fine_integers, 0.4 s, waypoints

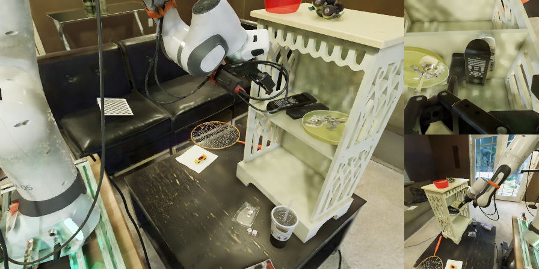R 630 56 543, 63 6 -77, -2 100 7, 84. Camera 92 -491 894, 40 70 -58, 86 -51 -3
62993,5611,54323,91,24537,869,8420

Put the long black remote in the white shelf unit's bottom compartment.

73729,5488,44724,-202,24621,1092,8420
